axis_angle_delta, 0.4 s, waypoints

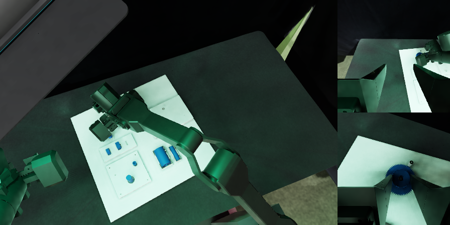R 520 60 36, 52 25 -82, 43 -90 0, 28. L 353 243 282, 75 -1 -66, 0 -100 1, 50. Camera 131 -8 757, 41 -14 -90, -36 -93 -2

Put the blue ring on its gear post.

right position: -0.1 0.0 -0.6; rotation: -0.82 -0.21 0.53 0.2; gripper: 0.0
left position: 0.0 0.0 0.0; gripper: 5.0
